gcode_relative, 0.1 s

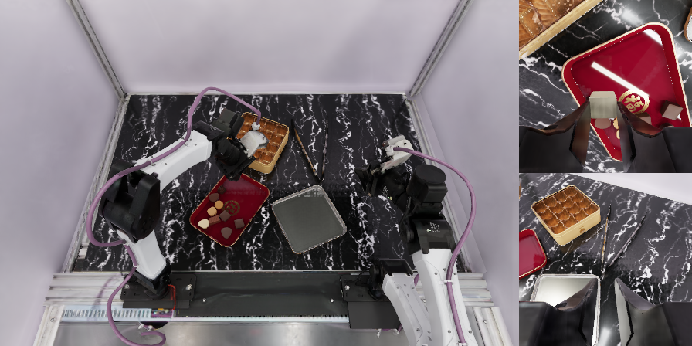R 248 -238 247, 88 41 -25, 43 -90 0, 22. L 321 103 99, 23 -34 -91, -82 -57 0, 28. Camera -186 22 938, 52 0 -86, 1 -100 0

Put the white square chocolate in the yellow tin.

T1 G91 G1 X0.0 Y0.0 Z0.0 A0.0 B0.0 C0.0 S21.7
T2 G91 G1 X13.3 Y-3.1 Z0.3 A-0.3 B-0.1 C2.8 S21.2
